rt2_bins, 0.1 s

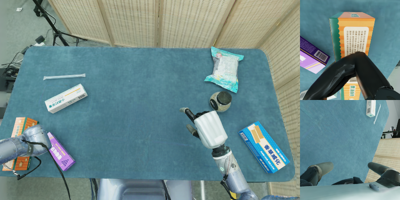R 385 -155 259, 40 58 -71, 59 43 68, 62, tips -8 89 121, -24 144 137, -25 77 86, -40 78 73, -56 70 69. L 290 532 75, 24 1 -97, -4 100 0, 46, tips 8 88 119, 26 130 143, 32 71 98, 44 75 81, 57 70 67. Camera 233 -34 850, 35 0 -94, 2 -100 0

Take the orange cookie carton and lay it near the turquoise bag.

0 127 137 127 127 128 128 89 128 128 128 128 128 128 128 128 128 128 128 128 128 128 128 128 127 135 128 128 128 255 128 128 128 128 128 128 128 128 128 128 128 128 128 128 128
